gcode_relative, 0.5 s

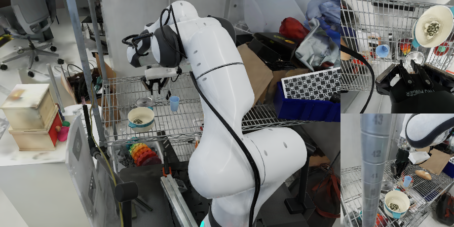R 726 161 104, 4 1 -100, -17 99 1, 34. Camera -336 197 858, 76 -8 -64, -10 -99 0

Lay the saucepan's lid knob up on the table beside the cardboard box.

G91 G1 X7.0 Y29.3 Z-30.0 A0.2 B-0.9 C-0.1 S33.9
